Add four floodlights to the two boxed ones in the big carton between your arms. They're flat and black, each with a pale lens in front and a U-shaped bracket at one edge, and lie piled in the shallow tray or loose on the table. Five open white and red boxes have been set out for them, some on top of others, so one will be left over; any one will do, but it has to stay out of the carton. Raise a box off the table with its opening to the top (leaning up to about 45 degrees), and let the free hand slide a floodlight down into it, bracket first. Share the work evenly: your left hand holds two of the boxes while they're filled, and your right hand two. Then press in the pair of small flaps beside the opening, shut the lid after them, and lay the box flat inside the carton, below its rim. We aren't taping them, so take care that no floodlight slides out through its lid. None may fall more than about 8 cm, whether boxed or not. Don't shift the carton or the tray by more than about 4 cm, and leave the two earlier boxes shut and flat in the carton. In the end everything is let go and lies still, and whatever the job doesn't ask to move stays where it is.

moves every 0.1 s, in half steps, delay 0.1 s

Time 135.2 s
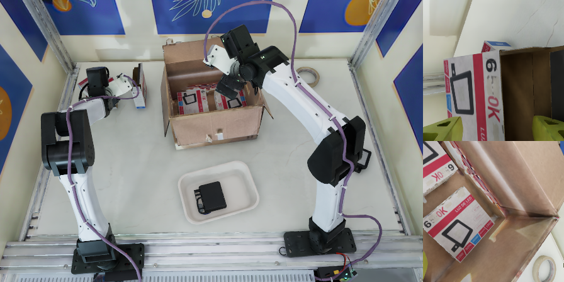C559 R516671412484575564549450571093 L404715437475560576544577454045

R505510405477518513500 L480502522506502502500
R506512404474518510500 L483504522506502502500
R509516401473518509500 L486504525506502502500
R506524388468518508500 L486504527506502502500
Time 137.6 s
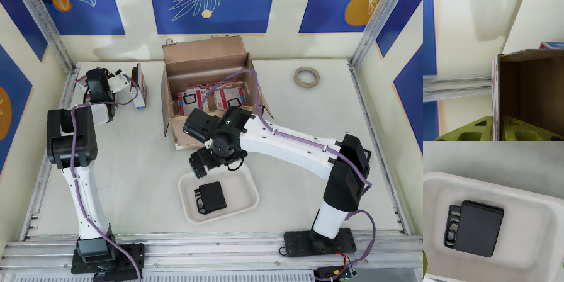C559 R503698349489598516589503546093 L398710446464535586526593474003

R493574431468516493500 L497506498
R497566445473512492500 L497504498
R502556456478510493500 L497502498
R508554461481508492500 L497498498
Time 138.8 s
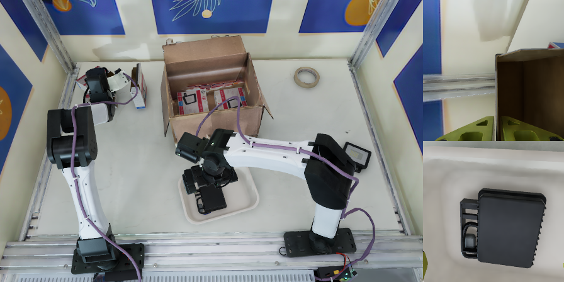C559 R498715341488599504594510532093 L397709446463534587526593475002

R523524467486498489500 L498494499
R525522468487496487500 L498494499
R525520468487496487500 L497494498
R523518470487496487500 L498494499
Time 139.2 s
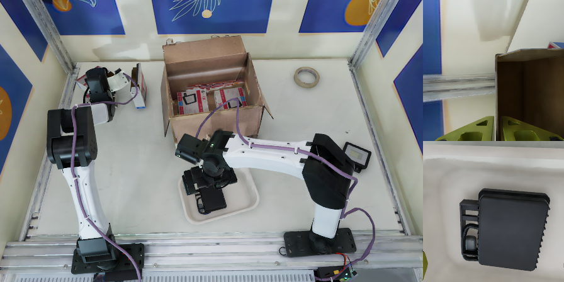C559 R497716341488599504595510531093 L397709446463534587526593475002

R525518471487496487500 L498494499
R522516474487496487500 L498494499
R522512479490498490500 L498496499
R518508486493498492500 L498496499
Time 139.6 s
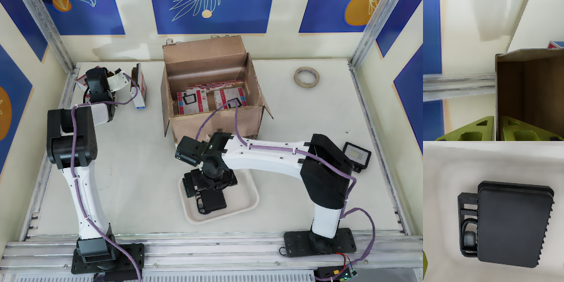C559 R498718339490599501594509532093 L397709446463534587526593474002

R515502491496498495500 L498496499
R508498496 L498496499
R503496500 L498496499
L498496499
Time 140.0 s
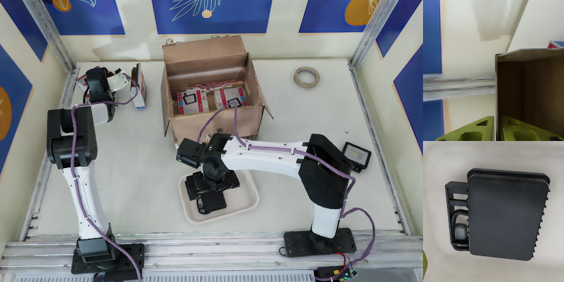C559 R500719337493600498595507532093 L397709446463534586526593474002

R498496503 L500496500
R498496503 L498496499
R498496503 L498496499
R498496503
R498496503
R498496503
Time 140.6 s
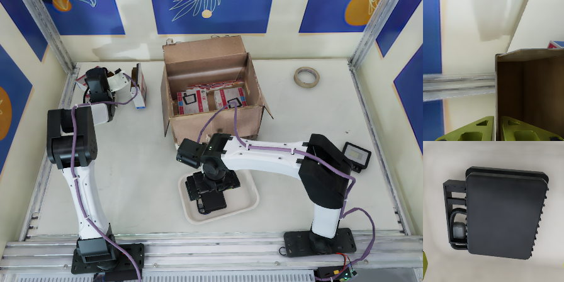C559 R501719337494600498594507532093 L397709446463534586526593474002

R498496503
R496496502
R498496503 L500470497
R498496503 L500442497497500498499
R498496503 L521438476487498485499
R496496502 L543442460479494471499
R496498502 L542458469484494472499
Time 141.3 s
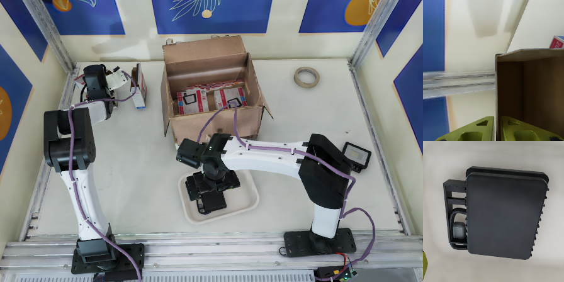C559 R501719337494600498594507532093 L397704443463538585528592471002

R498498503 L548478458480496467499
R498498503 L562498447474500462499
R496498502 L560508448474502465499
R496498502 L563506438473500464499
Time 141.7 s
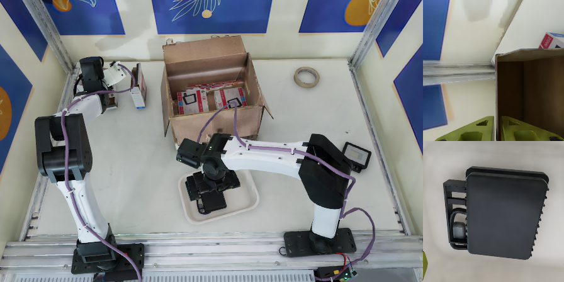C559 R501719337494600498594507532093 L401698437465549580540585466003

R497498500 L566514428471500459499
R497498500 L564524431469500461499
L566518425469500458499
L569514417467498454499
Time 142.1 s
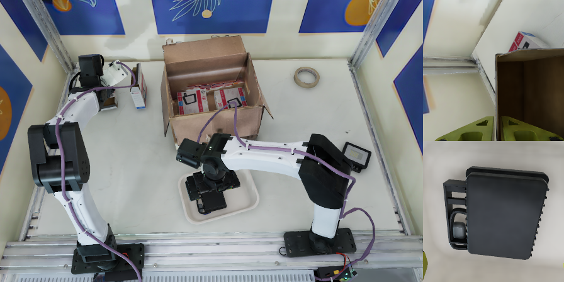C559 R501719337494600498594507532093 L406695427471562573554574459003

L564514431471498459499
L567510430470498457499
L569510434470498454499
L569520437464496452499
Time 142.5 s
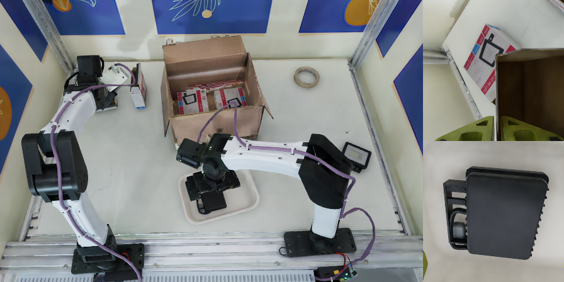C559 R501719337494600498594507532093 L411696418479573565565560454003

L568526442461494449499
R497526500502496501500 L560524453461492449499
R497556500500492503500 L553528458461490449499
R501568498500492500500 L554540466458490447499
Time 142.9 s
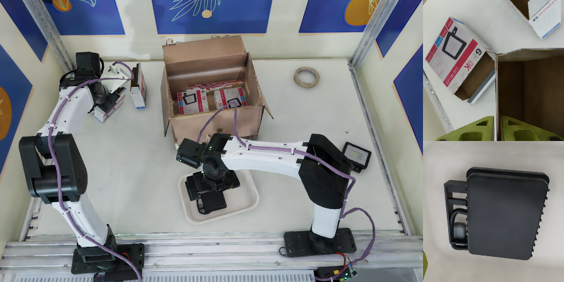C559 R500719337492600498594508533093 L417696412492583556576541450003

R508572496500494497500 L556558470455488444499
R510566497498496496500 L553582478452488445499
R510560497496496495500 L551588484455490447499
R511550496498498493500 L544572486462492458499
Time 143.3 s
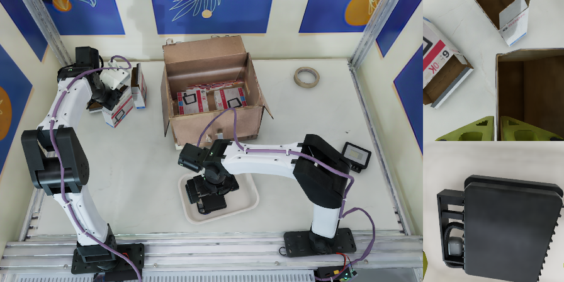C559 R500725337491600499593509535093 L422700411507589544585518450003

R514542495496498492467 L537564485472496468499
R515536494496498492467 L529554485480498477499
R518534494496498492482 L523554487484498482499
R519534492495498491500 L520560488484498485499
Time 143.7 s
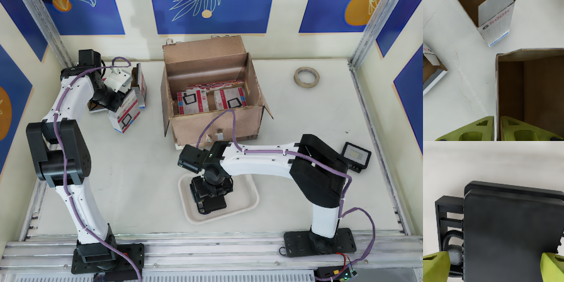C559 R499727338490599500593510535060 L425705410516591538587505451002

R520534490495498491500 L517564488483498487499
R519532492495498491500 L517564491483498487499
R519530492495498491500 L517564491484498488499
R519530492495498491500 L517558488484498488499
